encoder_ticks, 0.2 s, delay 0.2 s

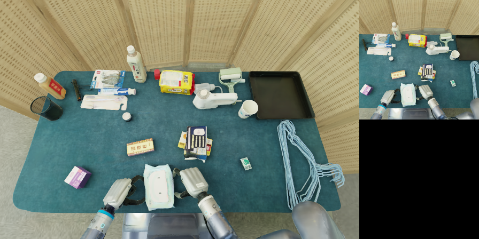R joints 42 -107 -3 -104 -47 73 -33, 252 -4 35, -19 79 -58, 98 16 -11, 59, tips -13 87 138, -20 137 150, -25 79 87, -35 84 69, -49 88 54. L joints -20 -99 9 -105 64 74 13, 229 129 33, 6 -74 -67, 98 18 -11, 57, tips -13 77 141, -4 124 160, 12 71 98, 28 78 86, 43 82 74. Camera 267 -13 765, 36 0 -93, 3 -100 1
2523,828,2016,869,1513,2883,1672,59,-13,87,138,-20,137,150,-25,79,87,-35,84,69,-49,88,54,1819,927,2154,851,2779,2885,2201,57,-13,77,141,-4,124,160,12,71,98,28,78,86,43,82,74

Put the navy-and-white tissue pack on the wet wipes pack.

2524,932,2019,750,1509,2893,1656,57,-13,87,138,-20,137,150,-25,79,87,-35,84,69,-49,88,54,1812,1036,2171,743,2814,2884,2198,56,-13,77,141,-4,124,160,12,71,98,28,78,86,43,82,74
